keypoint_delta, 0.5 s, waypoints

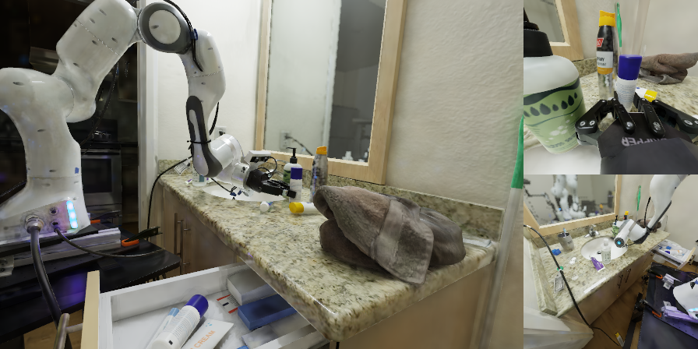R 115 167 813, 87 15 -47, -47 -2 -88, 37. Camera 208, 1 14 99, 100 -6 0

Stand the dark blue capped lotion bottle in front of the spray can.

R495506500483502470518503534
